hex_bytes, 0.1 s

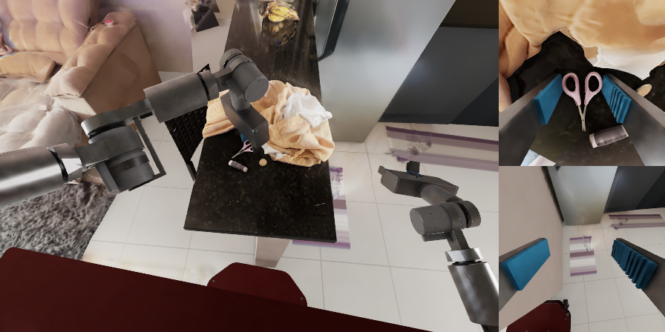R 457 651 373, 13 69 71, 98 1 -19, 74. L 1 586 438, 11 99 9, 60 0 -80, 48. Base. Head 10 59. Camera 600, 0 85 52, 100 0 0

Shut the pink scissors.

80080080080080080000080080080080080080074D800800800800800
